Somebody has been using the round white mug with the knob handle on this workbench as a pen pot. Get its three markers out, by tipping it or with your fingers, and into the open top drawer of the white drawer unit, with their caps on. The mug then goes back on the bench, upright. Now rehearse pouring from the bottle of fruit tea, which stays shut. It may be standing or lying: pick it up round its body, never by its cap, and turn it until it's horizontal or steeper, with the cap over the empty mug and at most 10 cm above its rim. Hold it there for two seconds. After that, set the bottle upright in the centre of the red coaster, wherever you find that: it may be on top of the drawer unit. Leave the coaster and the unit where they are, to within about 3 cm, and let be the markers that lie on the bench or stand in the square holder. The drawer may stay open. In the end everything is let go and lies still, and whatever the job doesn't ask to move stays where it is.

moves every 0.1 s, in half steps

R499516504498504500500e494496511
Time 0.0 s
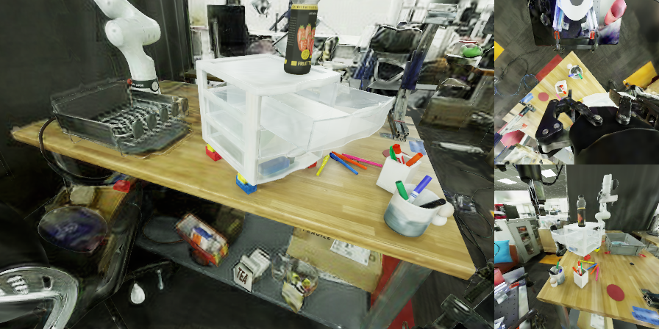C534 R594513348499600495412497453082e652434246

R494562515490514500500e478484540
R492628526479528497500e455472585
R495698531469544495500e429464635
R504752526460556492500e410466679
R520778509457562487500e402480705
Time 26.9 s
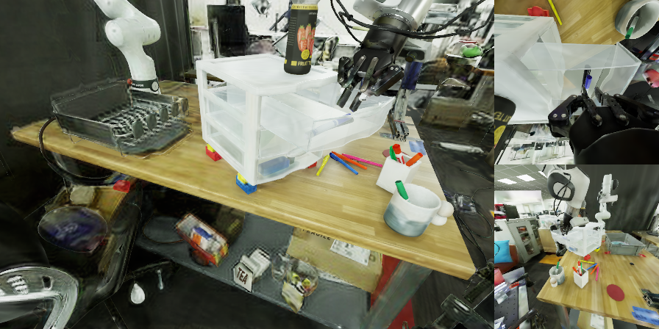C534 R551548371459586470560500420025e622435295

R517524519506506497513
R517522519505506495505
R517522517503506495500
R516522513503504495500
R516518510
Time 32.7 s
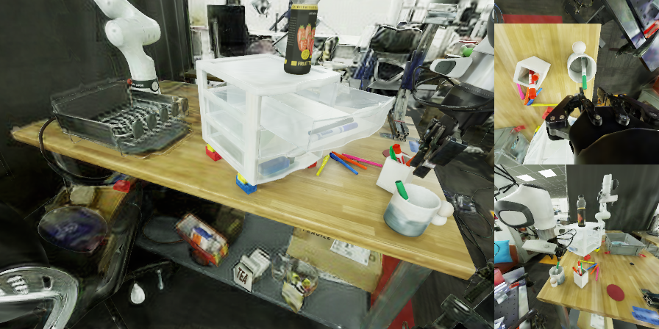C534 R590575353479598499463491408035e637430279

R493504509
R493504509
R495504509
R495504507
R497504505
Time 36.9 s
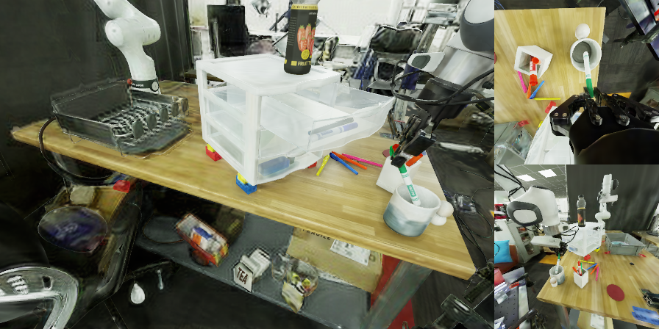C534 R581571359480598502460493409014e634430282

R504366485496506503490
R506400485496506501490
R505428483496506499490
R506458485496506499490
R506480487495504497490
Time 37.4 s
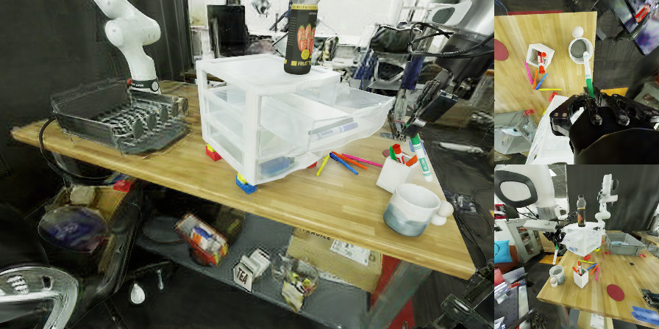C534 R581556359477597503459493409014e645429270

R506492489495504497490
R506496489495504495490
R506498489495504495490
R506498489495504495490
R505496491
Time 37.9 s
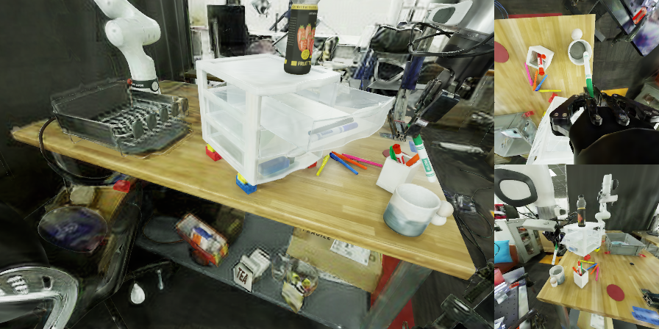C534 R582556358479598501458492409014e645429269

R501494496
R500494498
R500494500
hold
hold
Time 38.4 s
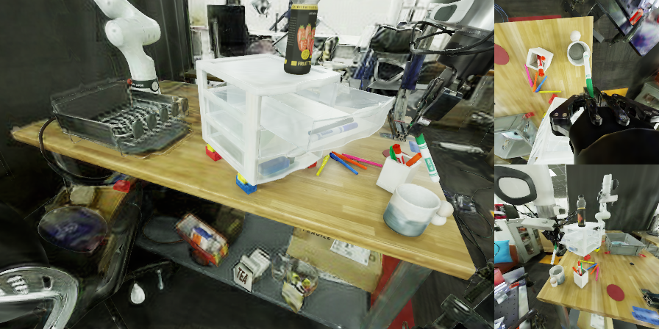C534 R582555357479598501457492410014e646429268

hold
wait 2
R496480503498504500490
R494458503494510499490
R487438508489524498490
R482426511486534498490
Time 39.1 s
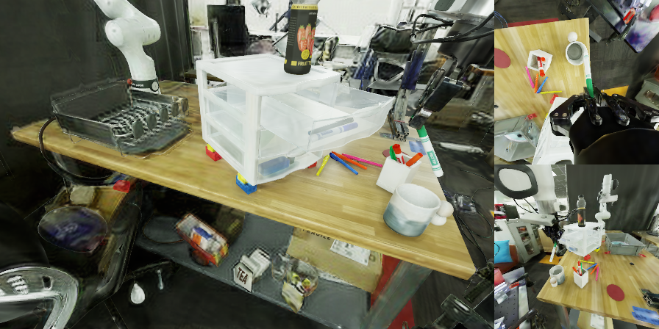C534 R581549358480598499451489413014e647429267

R474428516483542497490
R470432517479548497490
R465442522479550495490
R462448525477552496490
R458456527477552494490
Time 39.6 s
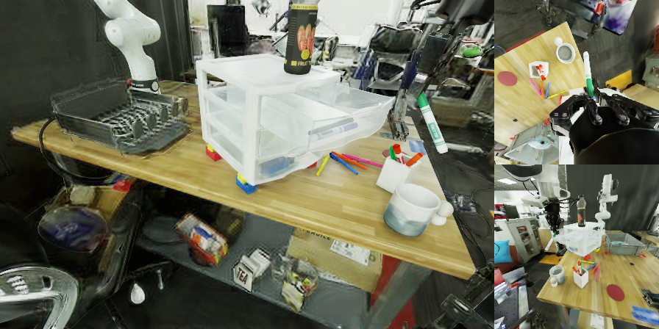C534 R576535360480598493427481434014e646429266

R454464530475552494490
R453468532473552494490
R449472533473552496490
R447474533473552498490
R444474532473552498490
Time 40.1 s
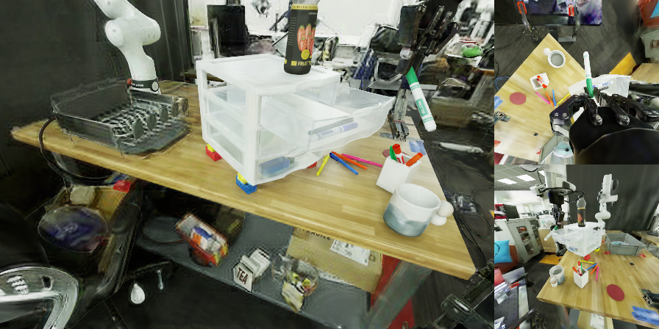C534 R571527364481597486409477464014e641429272

R444476530471552499490
R442478530471552499490
R442482530472552501490
R440486532474552500490
R440492530474554500490
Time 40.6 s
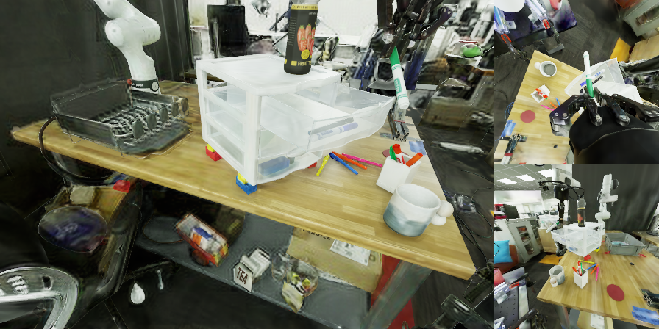C534 R564522368477595479403477499014e636430278

R442498530471554499490
R444510528471552499490
R446520527471552499490
R451534524472552501490
R455540522472554501490
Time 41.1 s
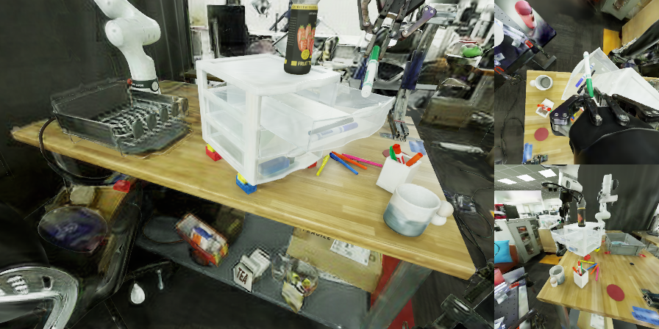C534 R557523372472592473408482534014e631431285

R463546518474554500490
R466546518474554500490
R469548519476554500490
R471550519476556500490
R475554518478554500490
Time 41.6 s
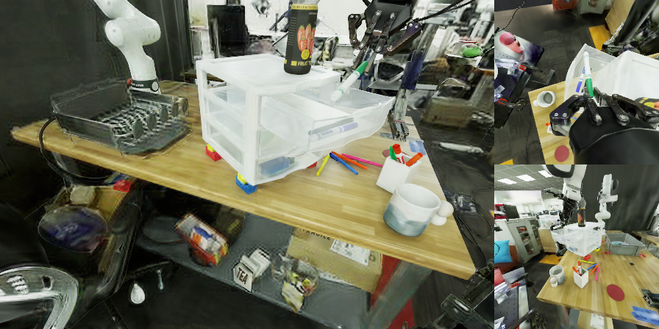C534 R554530373466589469423493564014e629432290

R478558516478554500490
R484568511484544501490
R487578508488536502490
R489584506492524503490
R491588506494516503490
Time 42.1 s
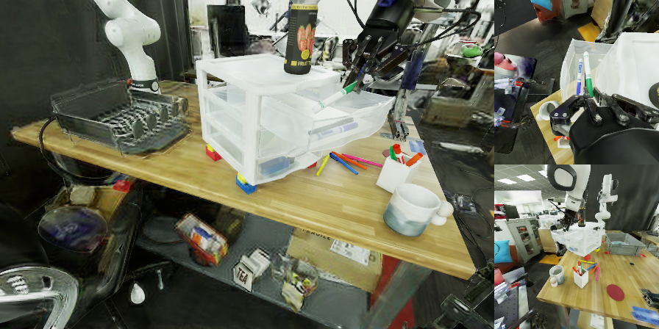C534 R552541374460586469439500579014e626434294

R493578505498510502490
R491568506501508504490
R491546506501504504521
R488530504503502506521
R488518502503502506521
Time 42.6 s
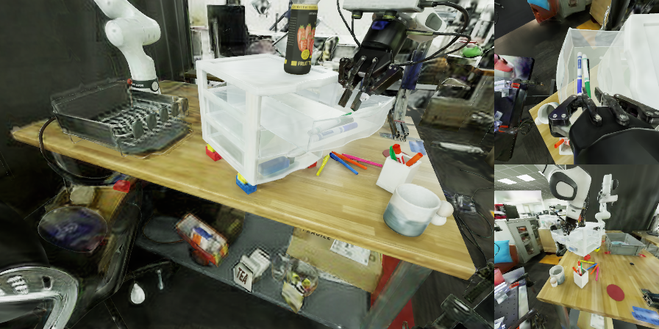C534 R553549374461586468442503581026e624435298

R488514504503502508513
R488514502503500506505
R488514502503500506500
R492516501
R494514501
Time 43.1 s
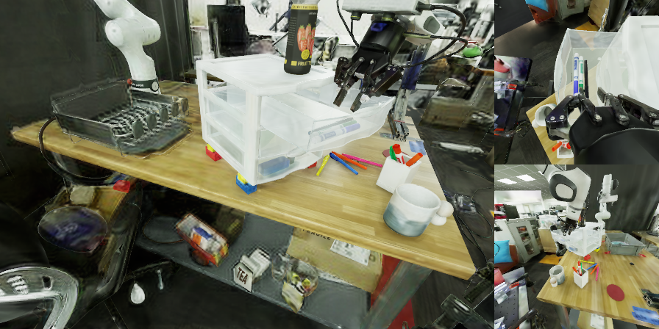C534 R551550375458586470442501581035e624436298

R498510500
hold
hold
R502496502
R502476500
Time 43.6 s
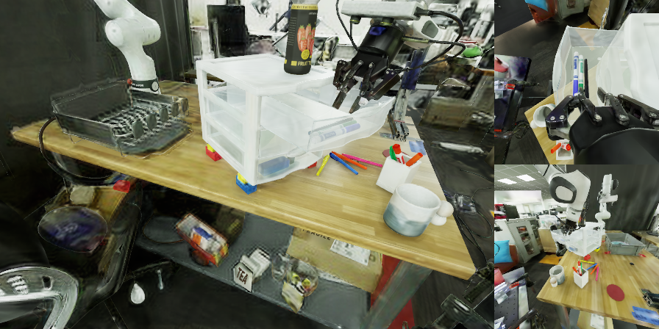C534 R551551375458586470442500581035e624436298

R500456500
R500418500
R504384499
R521360507498500498540
R539350518497502496540
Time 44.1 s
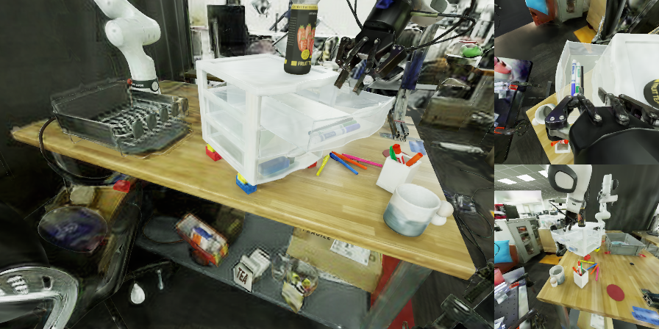C534 R551537377456585471441497581041e626434294

R553368524497502494540
R558390529497502492537
R551424524496502490528
R541448517494504491520
R530472509494504491512
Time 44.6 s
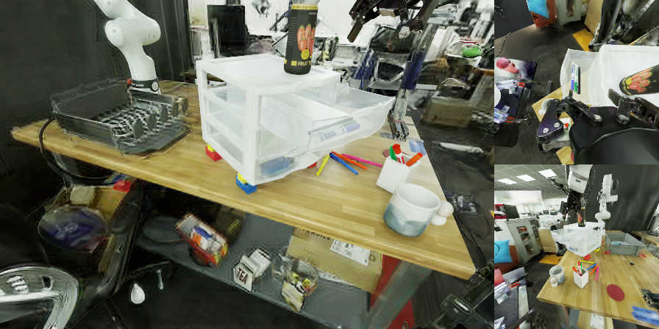C534 R557520381455584472441495581080e630432291

R521486503494502491500
R518492499494502489500
R516494497494502489500
R516492497496502490500
R514492500496502490500
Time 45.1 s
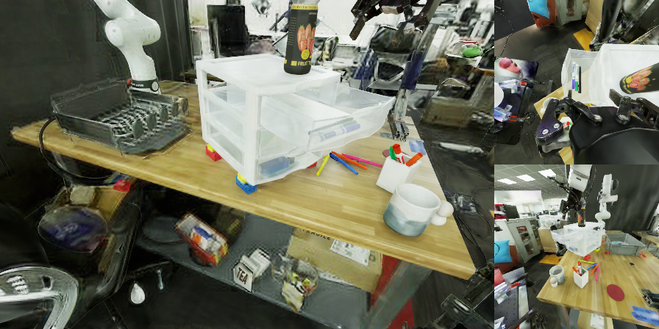C534 R559519381456585471441497581082e631432291

R512492500497502492500
R506494501
hold
hold
R498504500
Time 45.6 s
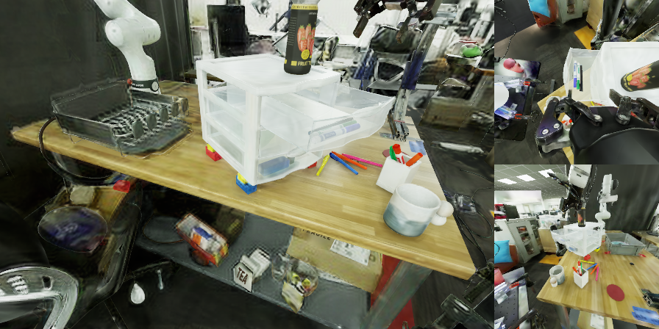C534 R560518381458586470442500581082e631432291

R498504500
R498504500
hold
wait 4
R497500505498502502500e498500502
R490500512493508507500e494504511
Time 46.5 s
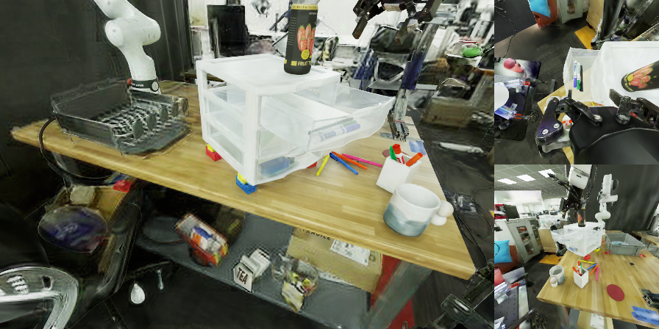C534 R560518381458586470442500581082e630433292

R478500526487518516500e488508524
R465498542480528526500e478514536
R455496560477538530500e465520544
R450490577475542533500e451524549
R444480590477544532500e439528545
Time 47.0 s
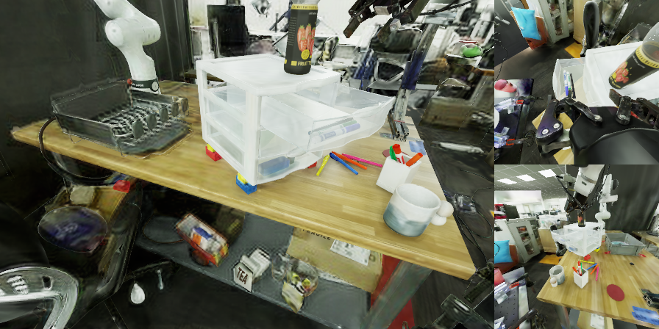C534 R555517390439574471459502591082e626435297

R444468601483544531500e431530538
R445454607489542530500e426530529
R448440602496538527500e426528516
R452434591500532522500e430526508
R462436573503526518500e441520500
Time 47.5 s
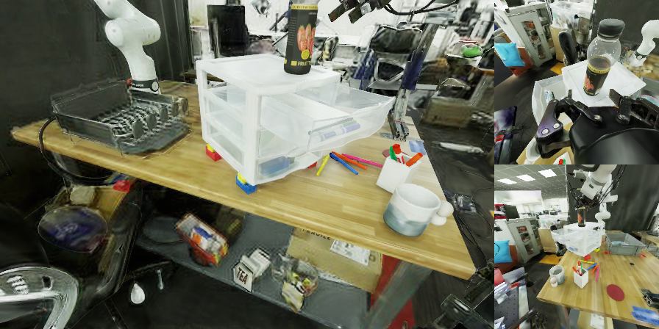C534 R546509408421559484481501598082e616439302

R472450551504518512500e455514497
R483468531503512506500e471510497
R493482517501508504500
R498490511498506502500
R501492508498506502500
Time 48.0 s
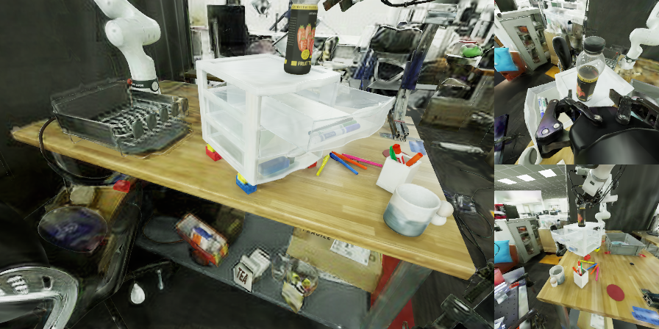C534 R543505412419557489486499599082e612441302

R503492508498506502500
R501492508498506502500
R501492504
hold
hold
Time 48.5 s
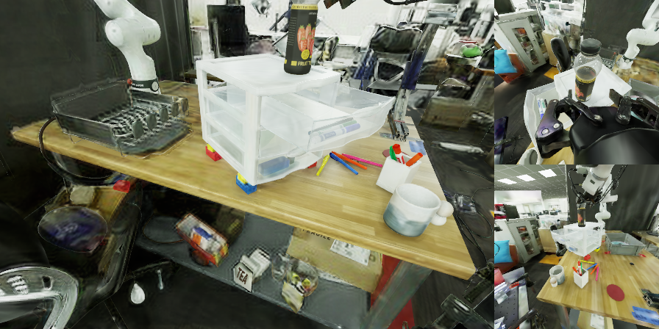C534 R543503413418556491488499599082e611441301

hold
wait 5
R485512496
R468524493
R446540491
R430552491
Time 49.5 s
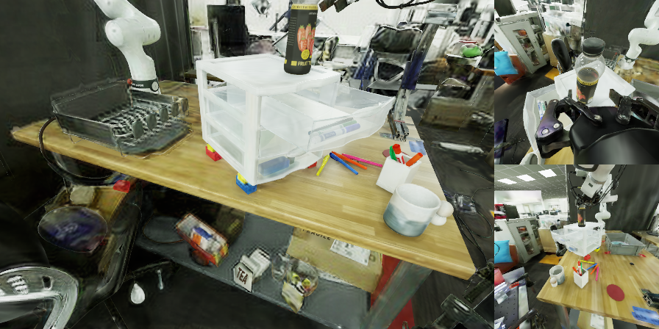C534 R539506411418556489488501599082e609442301

R420558495
R420560497
R435550501
R450540504
R471522509506500501500
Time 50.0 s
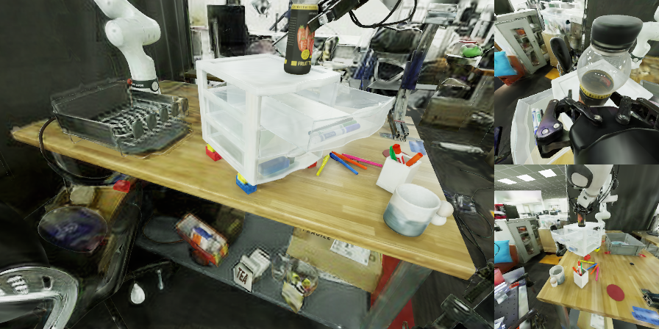C534 R526515409418556489488503599082e603445302

R484508513506500501500
R492500513508500501500
R494496515508500501500
R494496513508500501500
R494496513508498501500
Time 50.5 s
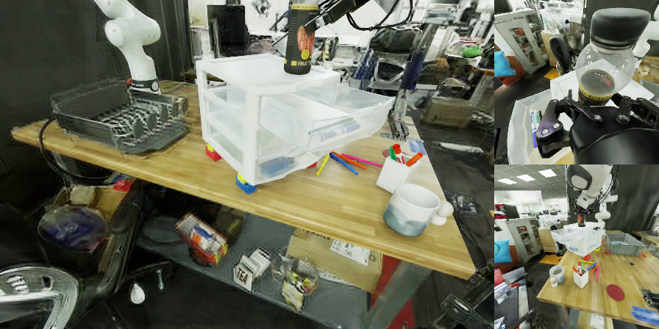C534 R525516410418556490489502599082e602446302

R495498509506498501500
R497498507
R501500506
R503500504
R502500502500500500460
